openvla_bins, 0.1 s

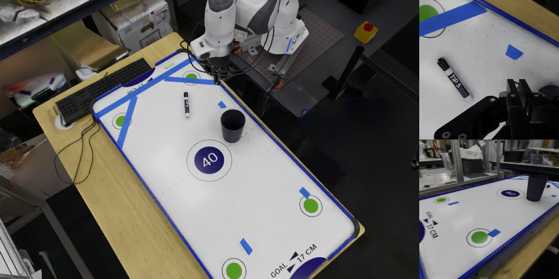R 29 -214 1165, 0 46 89, 91 38 -20, 8. Camera 1188, -2 -45 -89

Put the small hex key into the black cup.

135 143 119 128 128 128 1
